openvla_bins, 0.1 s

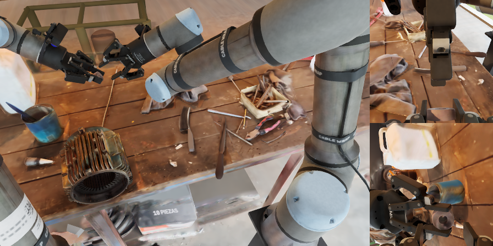R -246 -168 759, -87 37 34, 50 57 65, 53. L -280 -152 774, 82 36 45, 4 74 -67, 35. Camera 715, 0 -67 -74

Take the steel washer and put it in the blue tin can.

129 128 128 128 128 128 149 128 128 128 128 128 128 1
